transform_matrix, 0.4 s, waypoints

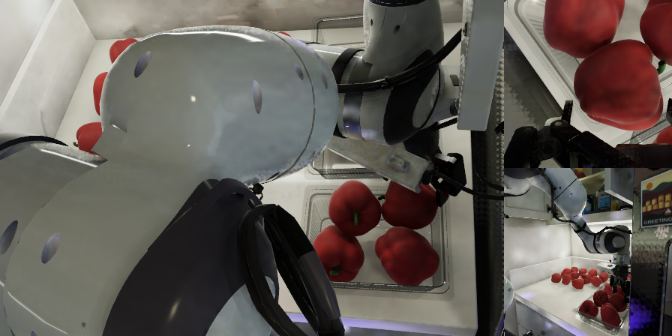R 428 -283 92, -11 -5 -99, 65 75 -11, 87. Camera -34 -200 848, 57 18 -80, 1 -98 -21
matrix: -0.750 0.652 -0.112 0.428 0.660 0.750 -0.052 -0.283 0.050 -0.113 -0.992 0.092; gripper: 0.087

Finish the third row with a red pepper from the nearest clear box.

matrix: -0.760 0.642 -0.098 0.423 0.648 0.761 -0.044 -0.282 0.047 -0.097 -0.994 0.067; gripper: 0.083
